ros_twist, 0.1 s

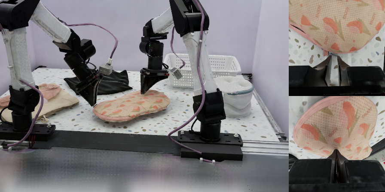R 281 -72 65, -18 4 -98, -91 -38 15, 0. L 209 116 47, -8 -58 -81, -100 9 4, 14. Camera -948 -181 547, 92 8 -37, 9 -100 1

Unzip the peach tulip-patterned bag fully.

right_twist: {linear: {x: 0.000, y: 0.000, z: 0.000}, angular: {x: 0.00, y: 0.00, z: 0.00}}
right_gripper: {position: 0.000}
left_twist: {linear: {x: -0.071, y: 0.010, z: 0.000}, angular: {x: 0.04, y: -0.03, z: 0.71}}
left_gripper: {position: 0.012}
